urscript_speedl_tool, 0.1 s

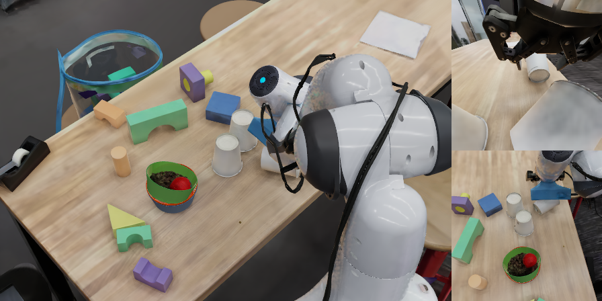R 221 1078 933, 42 84 33, 62 -1 -78, 89. Camera 1130, 0 78 63, 100 0 0

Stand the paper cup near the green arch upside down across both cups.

speedl(in_tool([-0.006, 0.005, 0.009, 0.00, 0.00, 0.00]), a=5)
rq_move(90)
